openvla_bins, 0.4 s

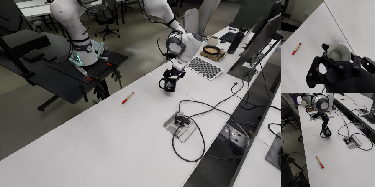R 214 -90 883, -22 59 78, 97 2 26, 83. Camera 681, 0 -68 -73

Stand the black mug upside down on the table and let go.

130 125 141 70 130 137 127
